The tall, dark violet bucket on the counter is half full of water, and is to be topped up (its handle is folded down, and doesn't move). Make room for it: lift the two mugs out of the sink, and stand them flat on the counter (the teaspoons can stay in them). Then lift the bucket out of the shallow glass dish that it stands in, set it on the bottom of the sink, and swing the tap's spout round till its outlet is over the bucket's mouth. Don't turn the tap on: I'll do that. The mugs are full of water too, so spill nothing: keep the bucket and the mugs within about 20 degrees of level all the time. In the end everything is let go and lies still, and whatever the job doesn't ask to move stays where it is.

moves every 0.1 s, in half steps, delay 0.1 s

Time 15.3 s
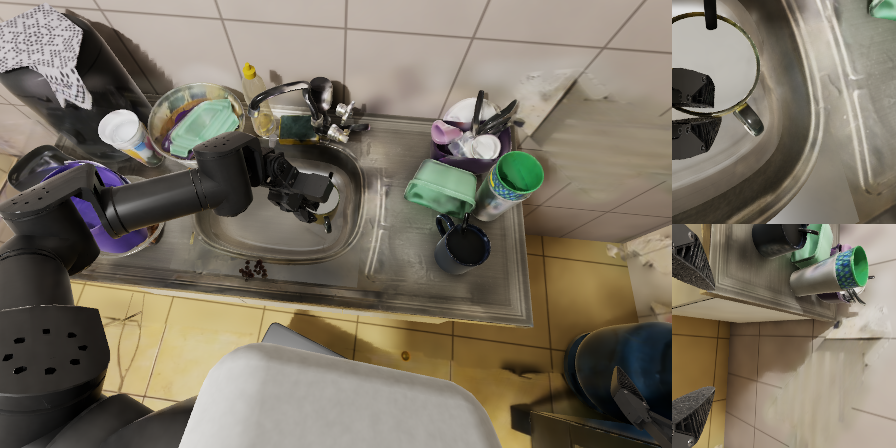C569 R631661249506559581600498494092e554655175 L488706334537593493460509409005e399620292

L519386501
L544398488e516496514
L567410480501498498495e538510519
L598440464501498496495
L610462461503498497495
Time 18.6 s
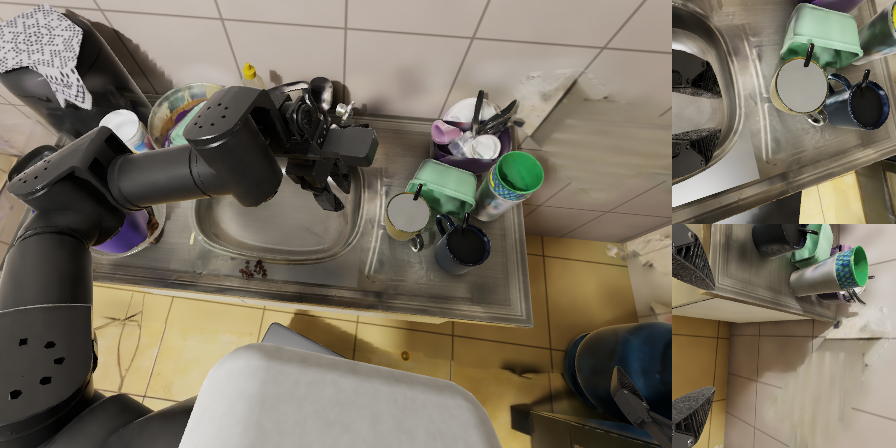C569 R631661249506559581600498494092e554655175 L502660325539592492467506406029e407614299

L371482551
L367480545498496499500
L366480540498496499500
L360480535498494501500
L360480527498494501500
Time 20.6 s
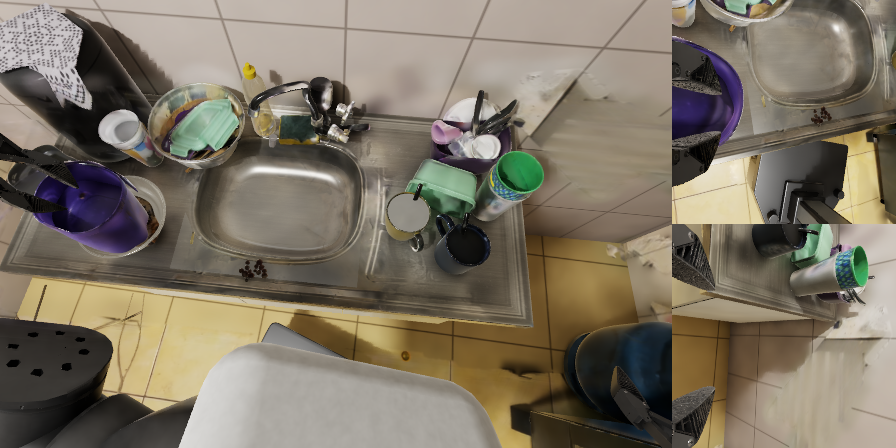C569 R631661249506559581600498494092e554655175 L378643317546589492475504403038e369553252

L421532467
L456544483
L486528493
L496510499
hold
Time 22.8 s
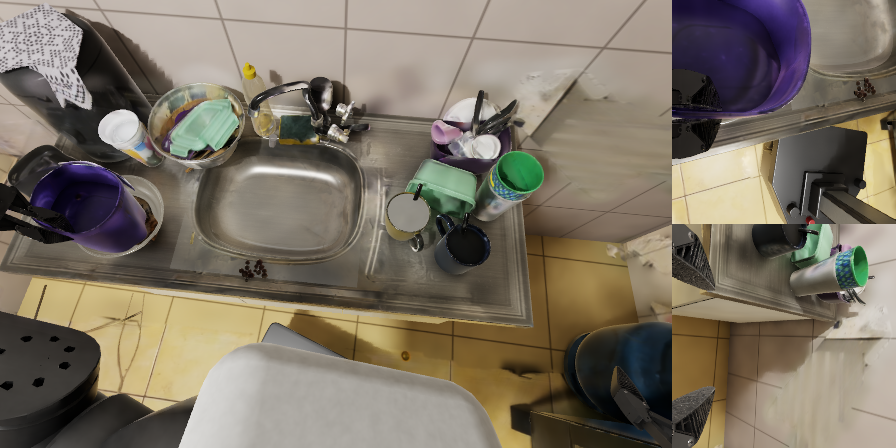C569 R631661249506559581600498494092e554655175 L365671309545588488471502404004e365572260

L506414513506498498496
L545434515506494498496
L584462513504492499496
L616480507503496497496
L617490506503494497496
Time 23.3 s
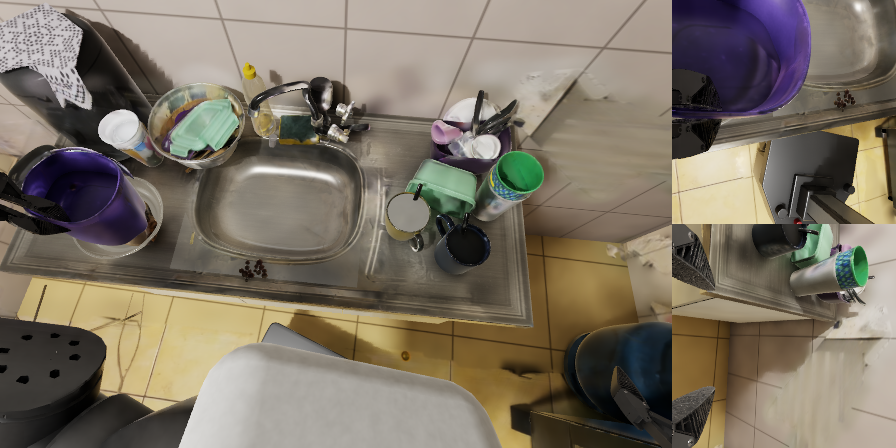C569 R631661249506559581600498494092e554655175 L375659310545589491476502403004e366559253

L617492506503494497496
L617494504501496498496
L619494504501496498496
L619494506503494497496e520462507
L619494506503494497496e520468511
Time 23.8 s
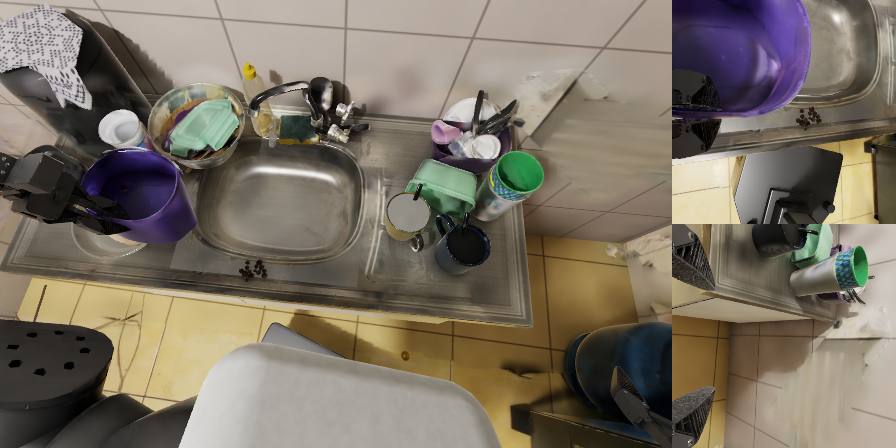C569 R631661249506559581600498494092e554655175 L403660310546589495483503401004e370549250

L617494504502494499496
L618498508502494499496
L618500514501496498496
L615508521501498498496
L614512526503498497496
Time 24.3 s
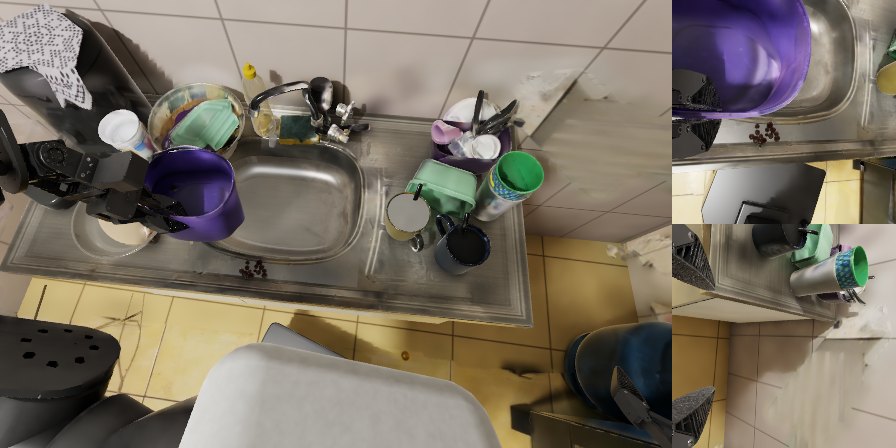C569 R631661249506559581600498494092e554655175 L430663312545589498492502400004e373547256

L611514535503498497496
L609516537503498495496
L603520547505498495496
L600522550503498495496
L597522555503496497496
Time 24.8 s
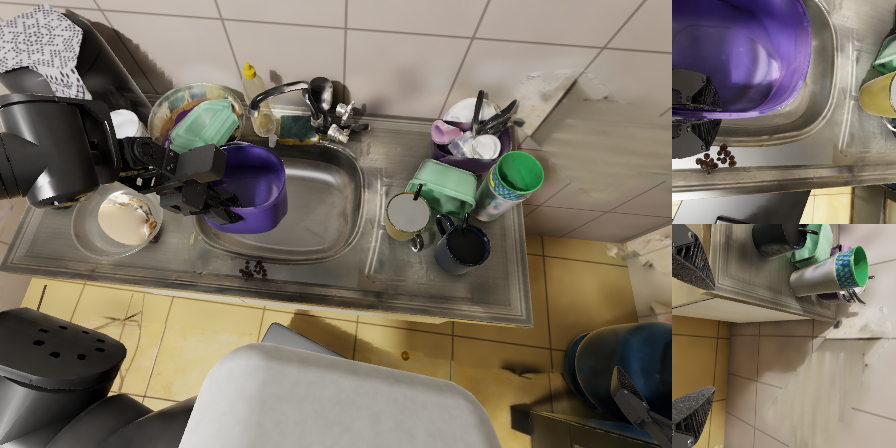C569 R631661249506559581600498494092e554655175 L454671320545589500496502400004e372566272

L602520556505496495496
L596530549504498493496
L584544542504498491496
L557560528502498493496
L536570517e533580500
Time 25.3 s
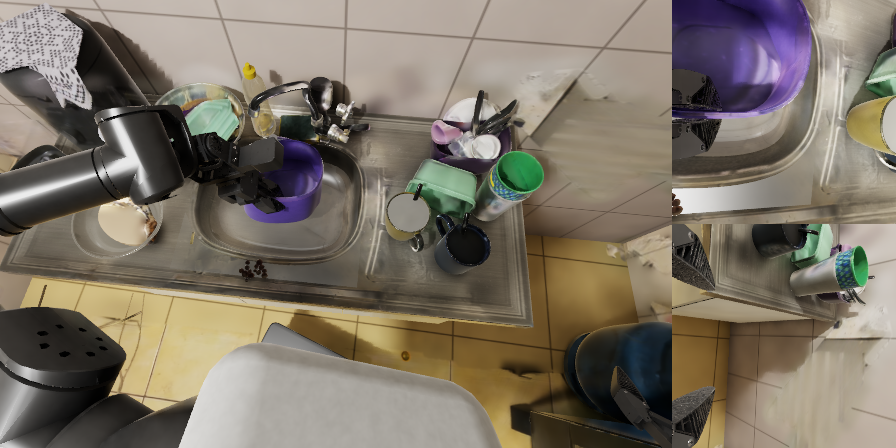C569 R631661249506559581600498494092e554655175 L472683331546589503500503400004e379603283

L520574511e525564491
L514572507
L508556506
L506540507
L509520510
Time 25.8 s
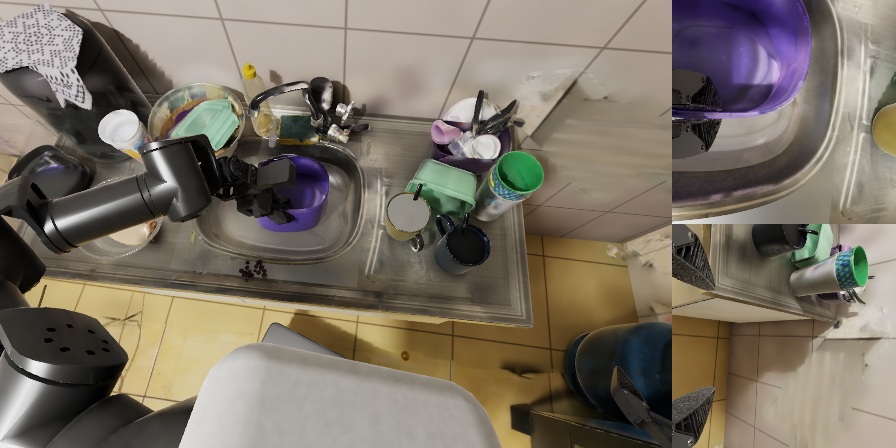C569 R631661249506559581600498494092e554655175 L475702332546589502500502400004e385616282

L509508510
L506502507
L503500505
L502500506
L502500506
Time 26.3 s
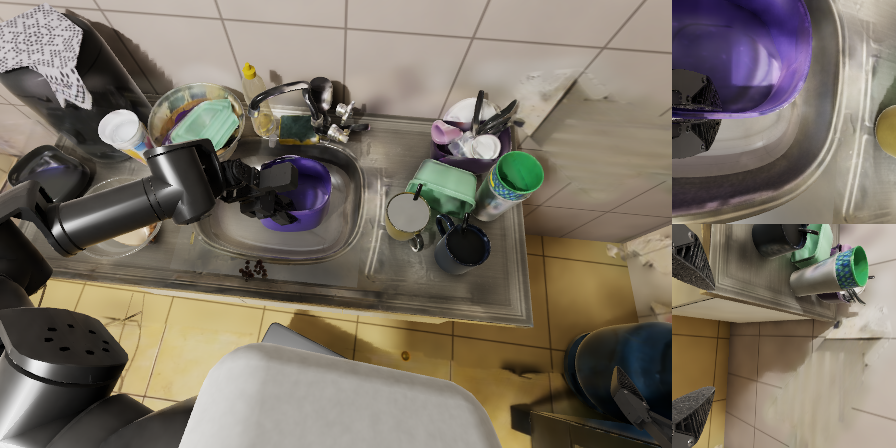C569 R631661249506559581600498494092e554655175 L476704332547588503500503400004e386617281

L501498504
L499498504
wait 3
L499498502502498499525
L501496502502498499525
L495476495498500501520
L489460490496500501508
L479420499
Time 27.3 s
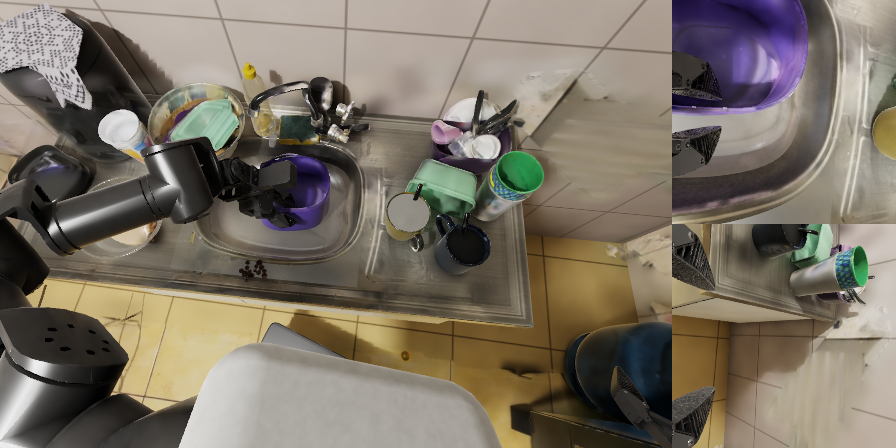C569 R631661249506559581600498494092e554655175 L475701333547588504501504400026e384615281

L472394497
L460384519505490495506
L451390534506478490506
L443420550506468490513e470330496
L463462539505478495511e492384502
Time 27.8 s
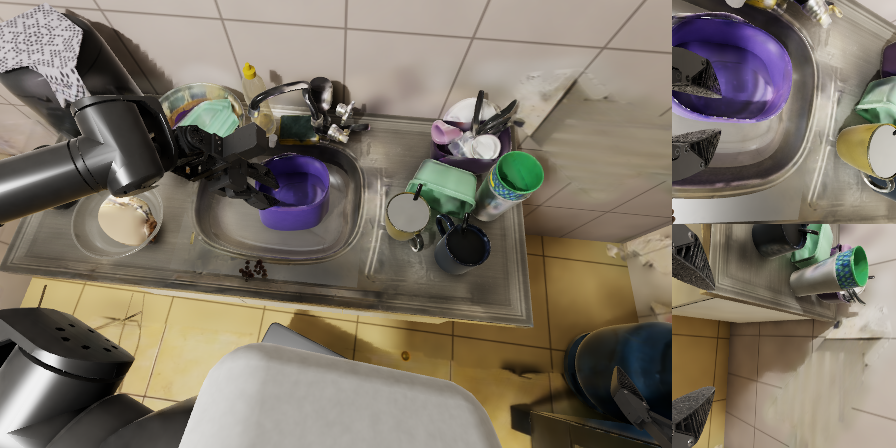C569 R631661249506559581600498494092e554655175 L468675337553584511513504401033e375593280

L457480542503472497508
L456468551502458485512
L434462569505454486510
L436464564502454485517
L443462565504452484512
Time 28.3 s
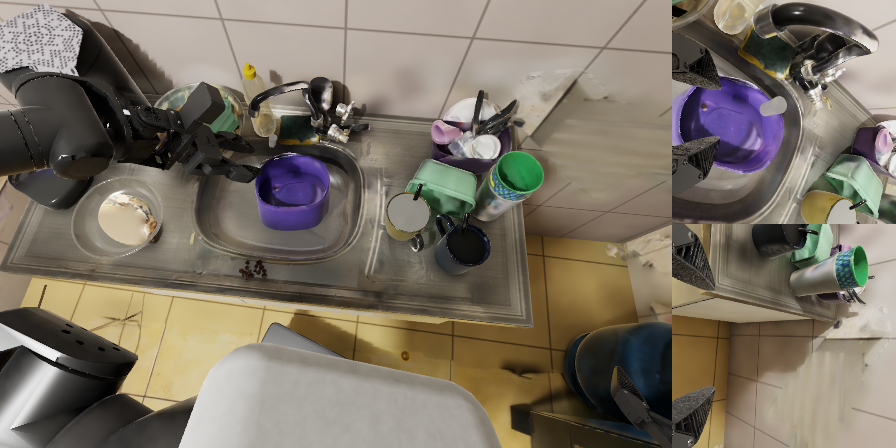C569 R631661249506559581600498494092e554655175 L457665352556577532545504411050e374568278

L465462571505458486515
L487464576503466487510
L523470571501480489507
L544478559501492496500
L552482546
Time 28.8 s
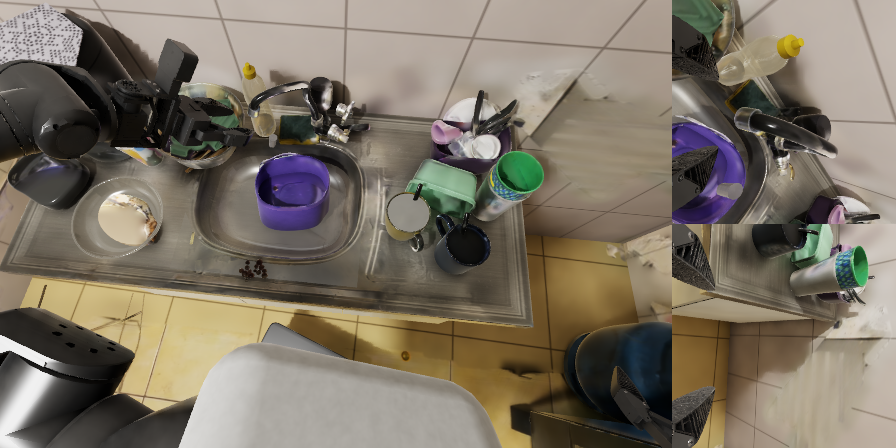C569 R631661249506559581600498494092e554655175 L453656370550571550569502428067e374572278

L550482541
L535484524500498492500
L527482507500500492500
L504496499
L501502498
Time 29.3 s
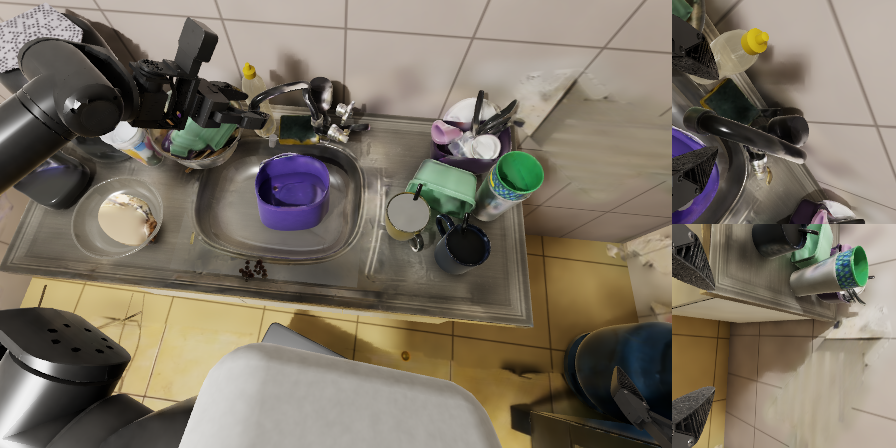C569 R631661249506559581600498494092e554655175 L460654377551569551570501428067e377597282

L501504496
L501504496
L501504496
hold
hold
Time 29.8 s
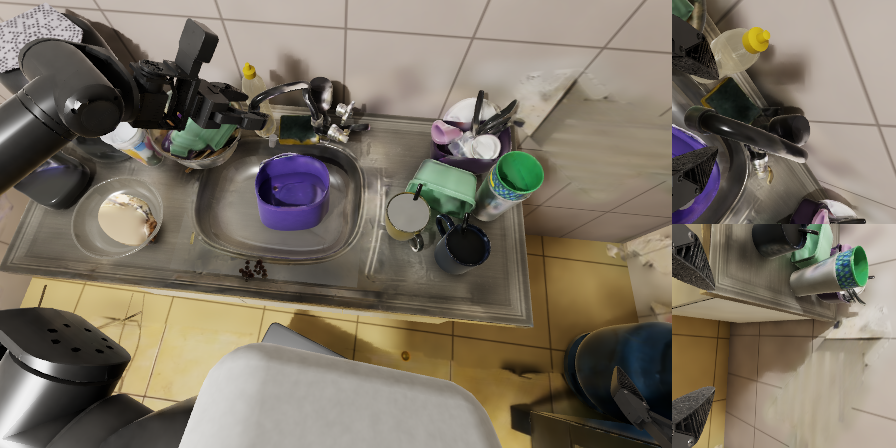C569 R631661249506559581600498494092e554655175 L460654376551570550570500428067e377597282

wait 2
L515500479
L529498459
L537500443
L538502440
L546504438
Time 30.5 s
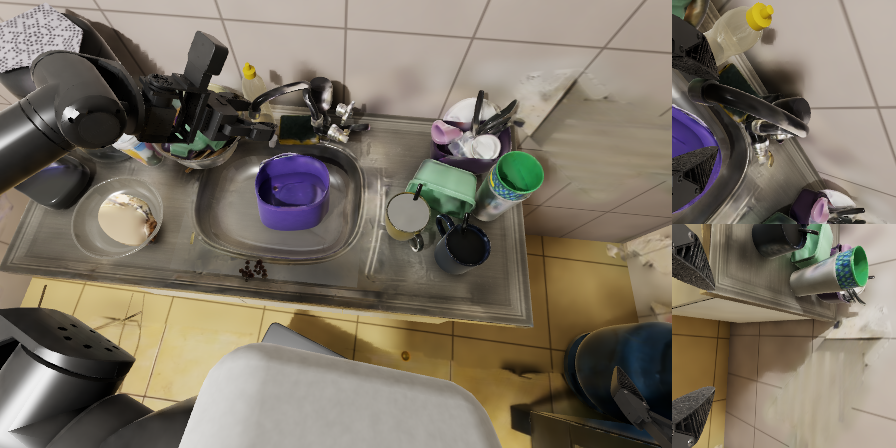C569 R631661249506559581600498494092e554655175 L466654368551569551570501429067e375594281

L548504440
L555502444
L561502449
L561500457
L557498466
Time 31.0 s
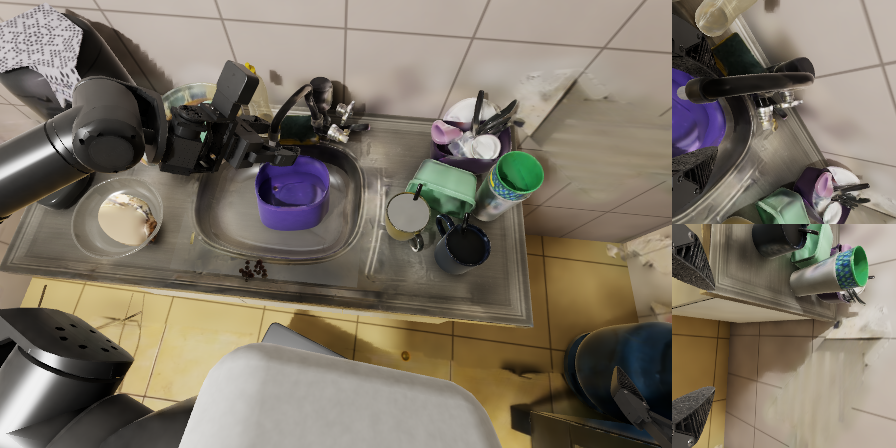C569 R631661249506559581600498494092e554655175 L478654356550570551570501429068e377599281

L534498481
L514498492
hold
hold
L487482489
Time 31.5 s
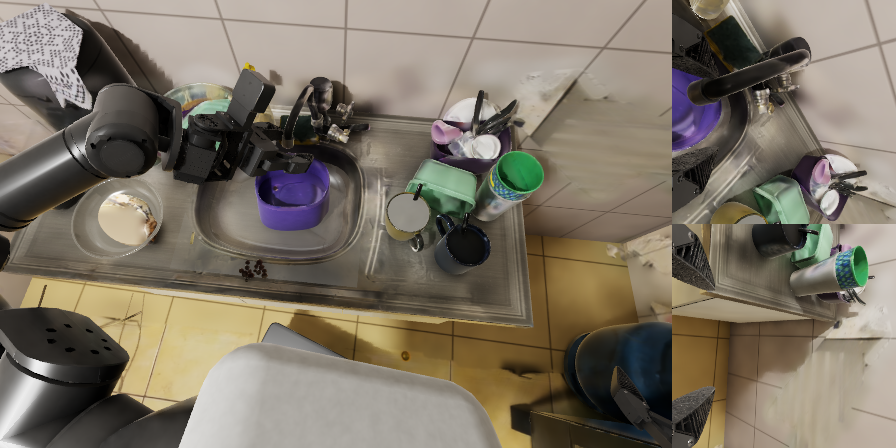C569 R631661249506559581600498494092e554655175 L483654352551570550570501428068e379604282

L470466481
L461456477
L464468483
L455456479e490558461
L457452478e494562462
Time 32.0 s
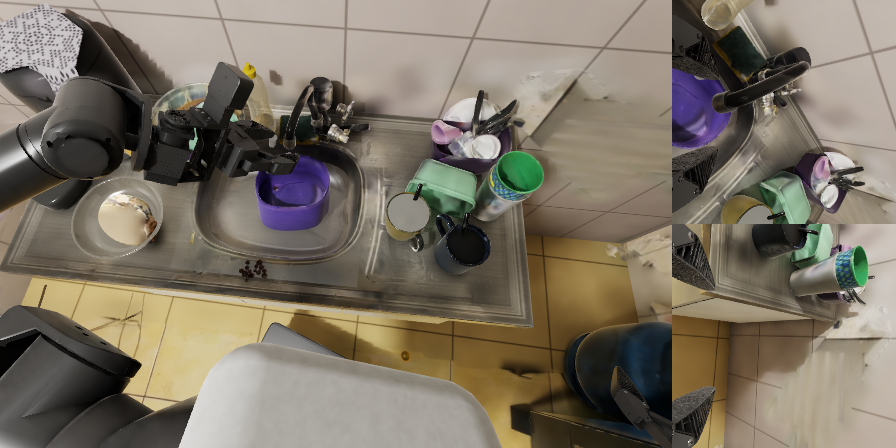C569 R631661249506559581600498494092e554655175 L476646347551571549569501428068e374597277

L465450486503498495500
L481472492
L494490502
hold
hold
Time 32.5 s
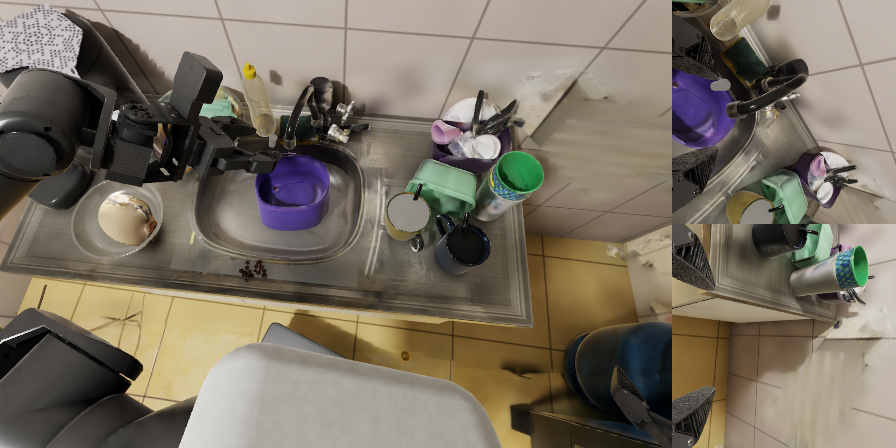C569 R631661249506559581600498494092e554655175 L470639344552569550569500428068e373605273

hold
hold
hold
hold
hold
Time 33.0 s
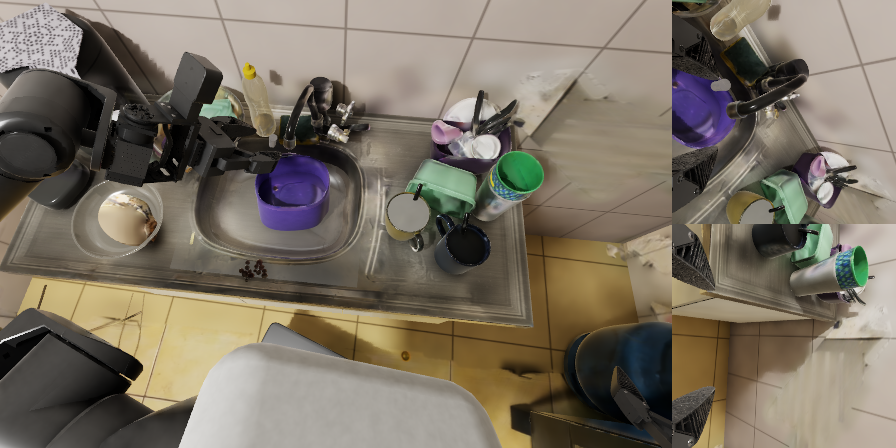C569 R631661249506559581600498494092e554655175 L470639344552570550569500428068e373605273

hold
hold
hold
hold
hold
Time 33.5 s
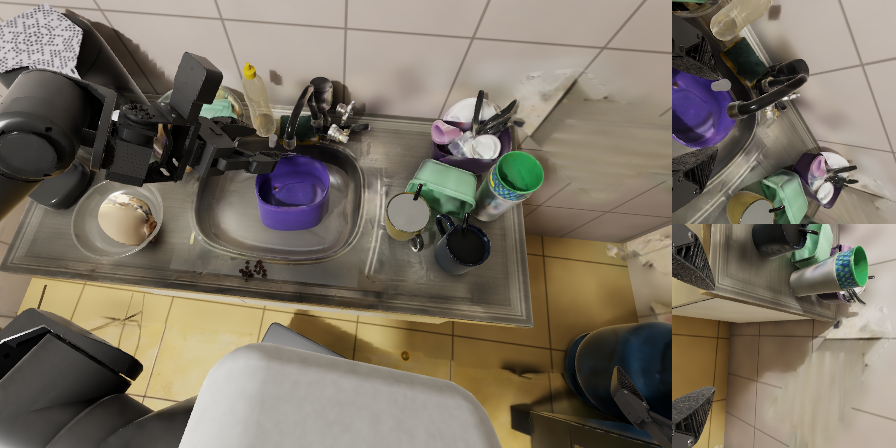C569 R631661249506559581600498494092e554655175 L470639344552570550569500428068e373605272

done
